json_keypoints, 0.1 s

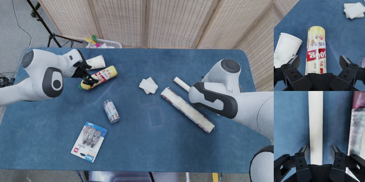R 574 -325 31, 0 0 -100, -78 62 0, 50. L 626 238 113, 30 -44 -85, -82 -57 0, 85. Camera 242 -17 877, 37 3 -93, 8 -100 0
{"right": {"points": [573.7, -325.5, 151.3, 601.3, -346.7, 31.3, 546.7, -303.4, 31.4]}, "left": {"points": [589.9, 290.1, 214.6, 582.4, 207.8, 113.0, 668.7, 267.4, 112.5]}}

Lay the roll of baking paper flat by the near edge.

{"right": {"points": [581.4, -327.1, 144.3, 608.3, -349.6, 24.3, 553.9, -305.7, 24.3]}, "left": {"points": [590.0, 290.3, 214.5, 582.5, 207.9, 113.0, 668.8, 267.5, 112.4]}}
